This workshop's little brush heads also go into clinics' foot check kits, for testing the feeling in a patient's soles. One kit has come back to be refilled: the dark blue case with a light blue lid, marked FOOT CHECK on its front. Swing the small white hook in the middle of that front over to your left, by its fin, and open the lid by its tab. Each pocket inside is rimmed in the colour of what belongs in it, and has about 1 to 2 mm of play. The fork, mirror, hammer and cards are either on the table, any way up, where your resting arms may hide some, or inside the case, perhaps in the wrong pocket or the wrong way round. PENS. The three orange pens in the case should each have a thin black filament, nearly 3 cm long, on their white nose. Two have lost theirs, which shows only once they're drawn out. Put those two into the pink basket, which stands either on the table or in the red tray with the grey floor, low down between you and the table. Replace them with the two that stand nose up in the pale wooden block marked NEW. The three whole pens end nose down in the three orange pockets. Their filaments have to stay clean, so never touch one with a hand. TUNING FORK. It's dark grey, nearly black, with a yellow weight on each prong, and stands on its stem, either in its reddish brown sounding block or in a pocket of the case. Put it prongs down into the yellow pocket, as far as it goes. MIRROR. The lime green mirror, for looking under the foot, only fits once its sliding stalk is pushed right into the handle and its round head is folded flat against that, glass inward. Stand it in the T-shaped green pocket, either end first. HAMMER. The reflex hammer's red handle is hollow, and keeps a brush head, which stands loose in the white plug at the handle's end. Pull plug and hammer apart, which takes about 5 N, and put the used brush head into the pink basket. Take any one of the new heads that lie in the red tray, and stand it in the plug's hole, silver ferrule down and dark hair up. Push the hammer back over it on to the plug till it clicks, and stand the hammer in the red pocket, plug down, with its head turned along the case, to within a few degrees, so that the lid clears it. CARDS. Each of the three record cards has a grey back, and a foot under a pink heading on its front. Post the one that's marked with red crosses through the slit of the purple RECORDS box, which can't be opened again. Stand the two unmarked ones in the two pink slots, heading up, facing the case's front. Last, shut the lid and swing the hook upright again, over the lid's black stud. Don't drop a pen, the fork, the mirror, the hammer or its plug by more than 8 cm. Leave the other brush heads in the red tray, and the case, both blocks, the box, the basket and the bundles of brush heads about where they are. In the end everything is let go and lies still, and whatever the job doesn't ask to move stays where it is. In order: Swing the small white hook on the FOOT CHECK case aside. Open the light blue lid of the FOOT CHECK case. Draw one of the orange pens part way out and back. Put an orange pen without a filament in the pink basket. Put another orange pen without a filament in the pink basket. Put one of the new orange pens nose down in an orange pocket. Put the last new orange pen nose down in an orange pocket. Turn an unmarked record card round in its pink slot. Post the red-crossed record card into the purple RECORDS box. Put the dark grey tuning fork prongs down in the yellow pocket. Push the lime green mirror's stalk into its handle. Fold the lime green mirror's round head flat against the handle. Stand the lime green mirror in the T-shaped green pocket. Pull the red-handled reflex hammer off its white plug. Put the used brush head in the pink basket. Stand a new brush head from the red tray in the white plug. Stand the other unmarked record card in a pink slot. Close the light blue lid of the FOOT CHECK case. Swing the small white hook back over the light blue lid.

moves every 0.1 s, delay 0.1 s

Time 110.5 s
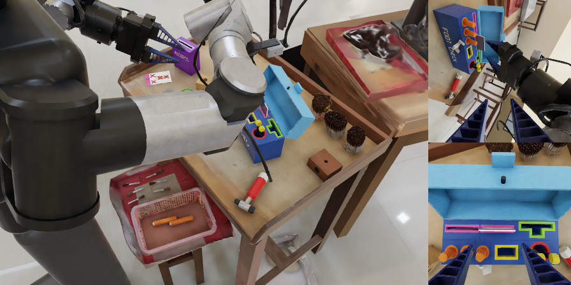C551 R530680433544589513531498405065e504608360 L480648437592538489540411523032e349626447

R501497505
R500496506
R499496506
R499496506
R499496506
R499497505
R499497503
